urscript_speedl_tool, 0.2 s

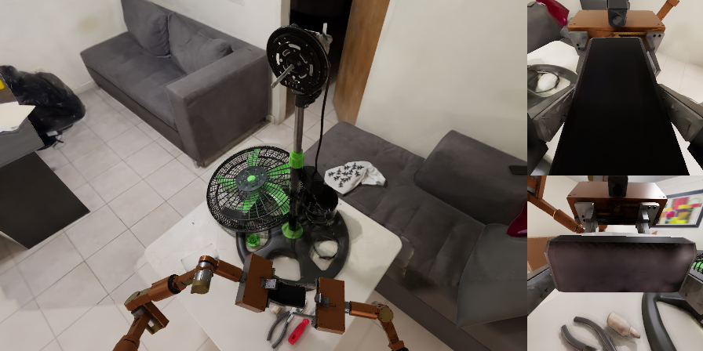R 94 992 276, -99 -2 16, 16 -1 99, 84. L 43 973 289, 80 58 -15, -18 -1 -98, 64. Base. Head 0 60. Camera 1187, -1 78 63, 100 2 0

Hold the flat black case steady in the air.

speedl(in_tool([0.001, 0.008, -0.003, -0.02, 0.00, 0.00]), a=5) # right
rq_move(1) # right
speedl(in_tool([0.000, 0.000, 0.000, 0.00, 0.00, 0.00]), a=5) # left
rq_move(93) # left
set_base([0.000, 0.000, 0.00])
set_head([0.00, 0.00])
